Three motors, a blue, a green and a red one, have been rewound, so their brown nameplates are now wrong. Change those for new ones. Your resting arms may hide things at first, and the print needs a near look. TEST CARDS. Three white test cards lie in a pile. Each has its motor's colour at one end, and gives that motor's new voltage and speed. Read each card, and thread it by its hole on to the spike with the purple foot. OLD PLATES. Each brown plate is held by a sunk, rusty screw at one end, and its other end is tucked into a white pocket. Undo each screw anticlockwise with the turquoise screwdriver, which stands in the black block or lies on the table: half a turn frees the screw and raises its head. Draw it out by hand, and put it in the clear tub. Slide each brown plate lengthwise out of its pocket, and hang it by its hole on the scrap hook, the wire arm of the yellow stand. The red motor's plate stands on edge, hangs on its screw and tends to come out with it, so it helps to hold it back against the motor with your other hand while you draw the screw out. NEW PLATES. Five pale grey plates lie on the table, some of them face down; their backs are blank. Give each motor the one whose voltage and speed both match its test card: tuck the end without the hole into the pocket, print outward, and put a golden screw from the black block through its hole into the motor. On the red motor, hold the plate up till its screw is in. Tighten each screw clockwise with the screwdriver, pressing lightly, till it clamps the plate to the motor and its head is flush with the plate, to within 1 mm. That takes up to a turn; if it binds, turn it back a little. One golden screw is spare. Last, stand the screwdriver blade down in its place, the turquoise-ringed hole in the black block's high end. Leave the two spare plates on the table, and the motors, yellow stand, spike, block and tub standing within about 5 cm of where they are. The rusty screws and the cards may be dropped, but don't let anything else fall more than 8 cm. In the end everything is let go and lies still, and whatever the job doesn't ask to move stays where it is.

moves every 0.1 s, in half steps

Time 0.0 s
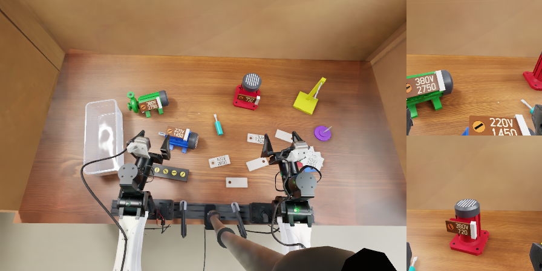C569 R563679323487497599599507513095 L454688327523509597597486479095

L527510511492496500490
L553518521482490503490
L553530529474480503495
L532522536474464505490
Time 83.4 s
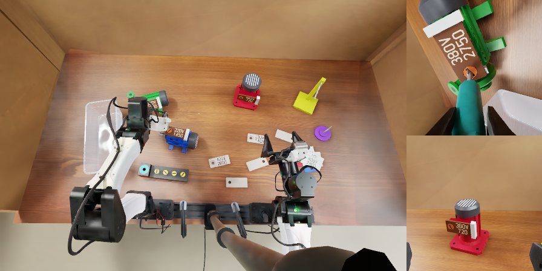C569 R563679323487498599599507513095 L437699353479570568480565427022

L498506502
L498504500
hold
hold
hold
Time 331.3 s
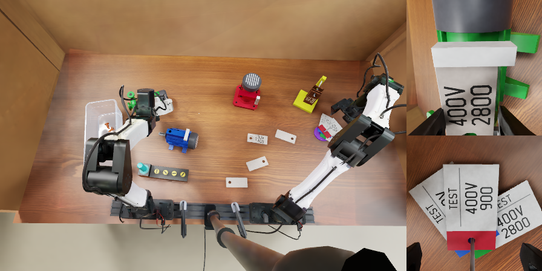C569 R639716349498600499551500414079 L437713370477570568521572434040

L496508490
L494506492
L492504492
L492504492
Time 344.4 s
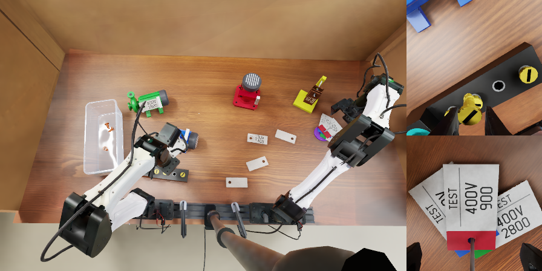C569 R639716349498600499551500414079 L462715306500599510578506438019

L472456579532484496500
L470454580532482498500
L466454584532480498500
L468454578530482499500
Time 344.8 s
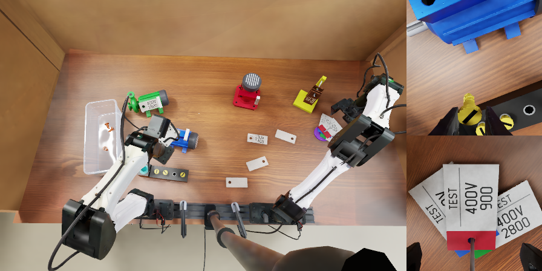C569 R639716349498600499551500414079 L457710317499597525585513450019

L464458580530482499500
L462462584532480498500
L466464574528482499500
L463470572528480501500
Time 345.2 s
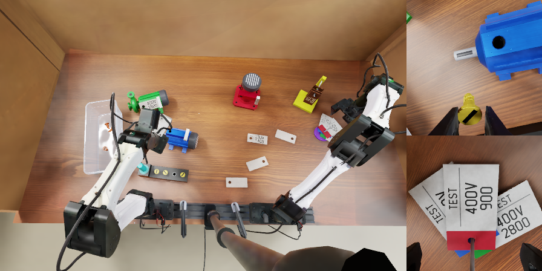C569 R639716349498600499551500414079 L451707329497592539591518462019

L460474580530476499500
L463478568526478499500
L459486564522476499500
L457490572526474499500
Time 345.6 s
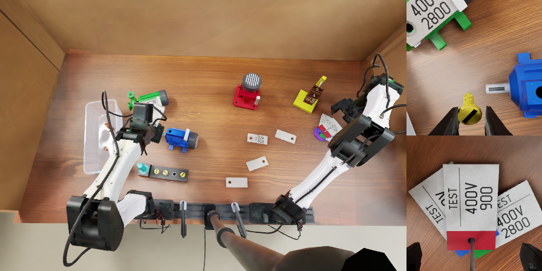C569 R639716349498600499551500414079 L446704341494584553594522476019

L461494560522476499500
L459500554520474497500
L459502554520474497500
L458506550518474497500
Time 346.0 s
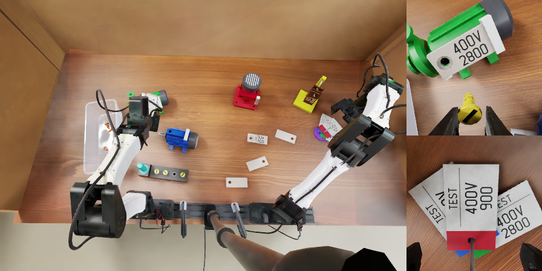C569 R639716349498600499551500414079 L441703353488576564597523491019

L469510526508482500500
L473514519504486500500
L475514523506488500500
L477516525506488500500
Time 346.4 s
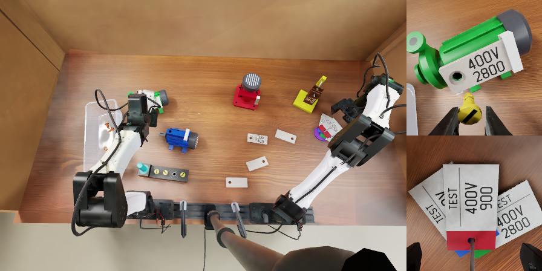C569 R639716349498600499551500414079 L438704358484572567597523498019

L479514519504490500500
L483512511502492500500
L484512509500494500500
L486514509
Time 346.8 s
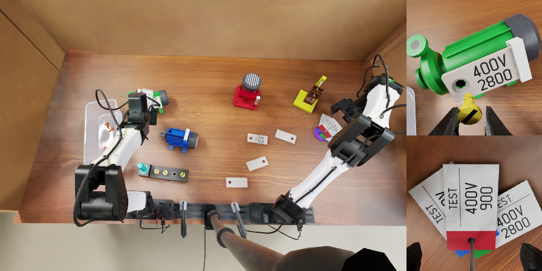C569 R639716349498600499551500414079 L437706360483572568597523501019

L487516511
L487514513
L487512513
L488506509
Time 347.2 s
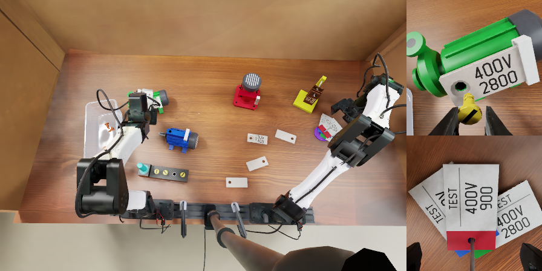C569 R639716349498600499551500414079 L436709361482572567597523501019

L490500506
L492496506
L492496506
L492496506
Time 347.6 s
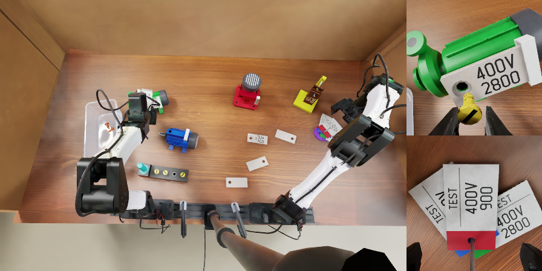C569 R639716349498600499551500414079 L435709361482572567597523502019

L494498506
L498496504
L500496504
L500494504
L500494504
L500494504
L500494504
L500494504
L500494504
L500496504
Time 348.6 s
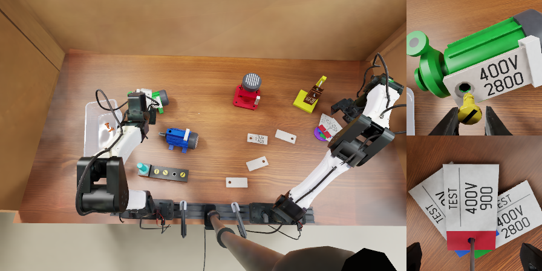C569 R639716349498600499551500414079 L435709362481572567597523503019

L500498502
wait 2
L500500504500502498500
L498502506
L496504508500502496500
L496508506
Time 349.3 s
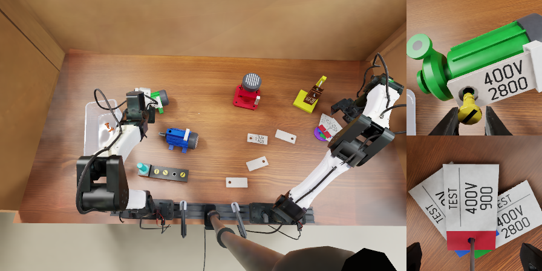C569 R639716349498600499551500414079 L433709363482572567598522503019

L498506504
L502504502
L504502502
hold
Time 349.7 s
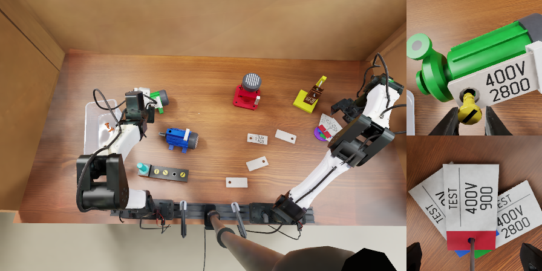C569 R639716349498600499551500414079 L433709363483572567598521503019

hold
L500504502
L500506504498500502500
L498508506
L498508506
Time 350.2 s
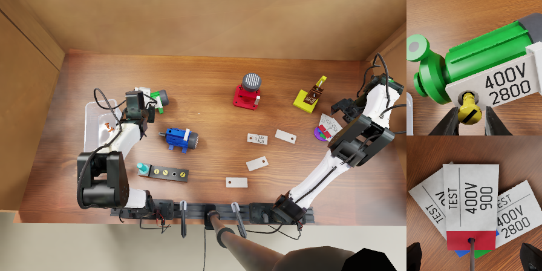C569 R639716349498600499551500414079 L433710364483572567598521502019

L498504504
hold
hold
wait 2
L498504502495510512500
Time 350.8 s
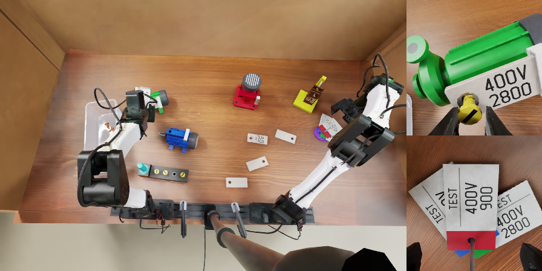C569 R639716349498600499551500414079 L433710365483572567598521502019

L498508504491520520500
L498508504496506506500
L498508506502490490500
L498508506500496498500
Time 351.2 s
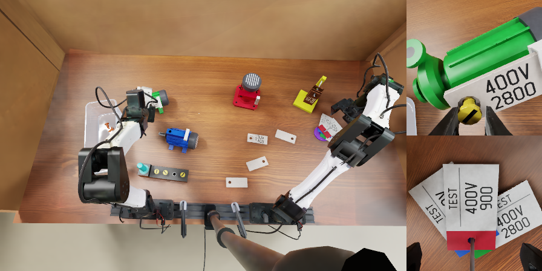C569 R639716349498600499551500414079 L433711365482573566597525498019

L498508506496510510500
L498508506498502502500
L498508506504490490500
L498506504505488486500
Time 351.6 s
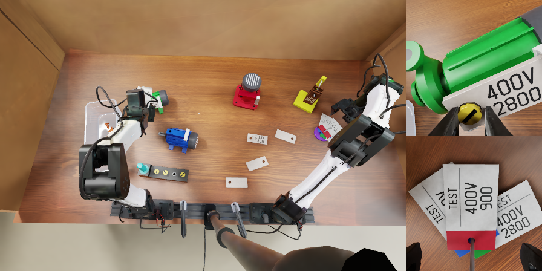C569 R639716349498600499551500414079 L432712366482573566597526498019

L500504502504490490500
L500504500502494492500
L500504500502494494500
L500504500502496494500
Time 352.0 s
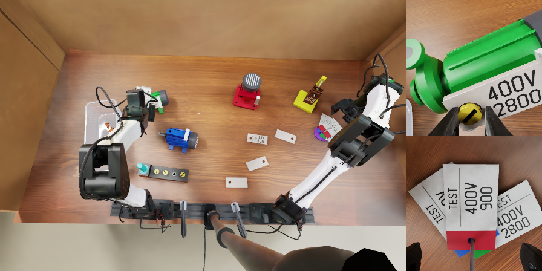C569 R639716349498600499551500414079 L432713367482573566597524500019

L500504500502496496500
L500504500502496496500
L500504500502496496500
L500504500502496496500
L500504500502496496500
L500504500502496496500
L500504500
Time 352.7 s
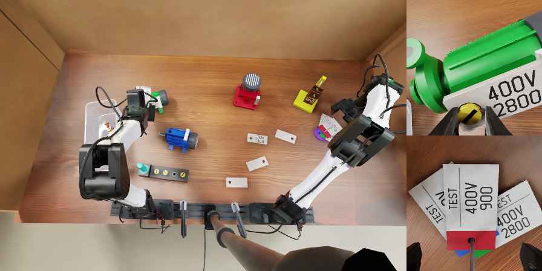C569 R639716349498600499551500414079 L432713367482573566597523501019

hold
L500504500496510508507
L500504500493524522500
L500504502490538533500
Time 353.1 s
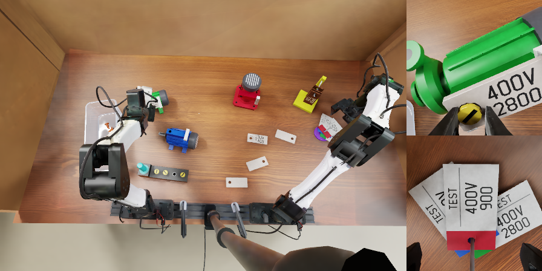C569 R639716349498600499551500414079 L432713367482573566596528496019

L500504502486544539500
L502504502484548543500
L502502502484548545500
L502502502484548545500
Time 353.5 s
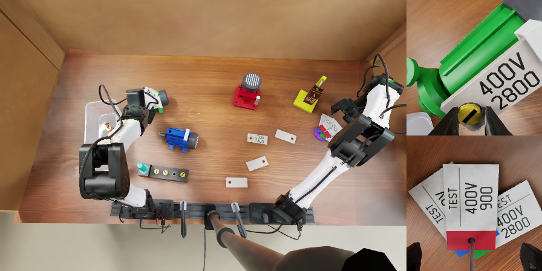C569 R639716349498600499551500414079 L432713367482574565586544473019

L502502504484550547500
L504504504479562559500
L506504504474576573500
L506504504470584584500
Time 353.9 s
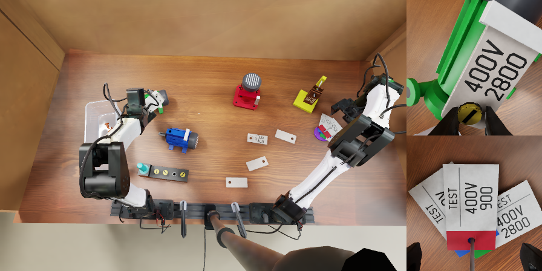C569 R639716349498600499551500414079 L432713367482575564559560446019

L502504502470588592500
L502504502477566567514
L502504502484542545511
L504504502491522524505
